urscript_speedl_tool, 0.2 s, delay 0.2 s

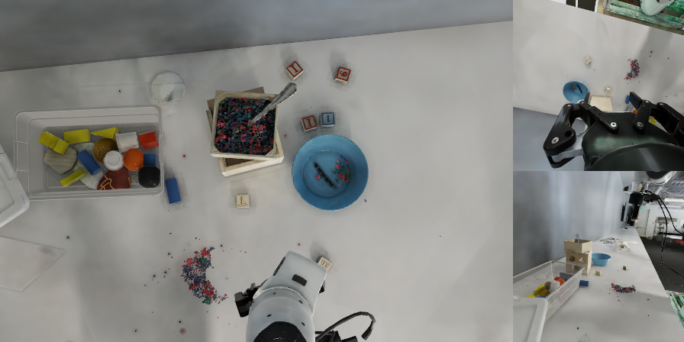R 38 975 -129, 4 99 12, -95 8 -31, 88. Camera 1301, 0 100 7, 100 0 0

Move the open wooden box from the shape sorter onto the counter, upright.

speedl(in_tool([-0.101, 0.012, 0.030, -0.02, 0.02, 0.12]), a=5)
rq_move(19)
